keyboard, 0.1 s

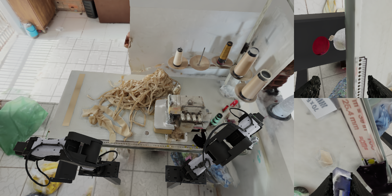R 460 931 295, 2 100 2, -50 2 -87, 18. L -444 910 243, -2 93 36, 11 -36 93, 51. Camera 1000, 1 86 52, 100 -1 0

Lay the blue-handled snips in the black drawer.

R> a1 r14 w1 x6 L> d7 r3 w5 i2 e2 x1
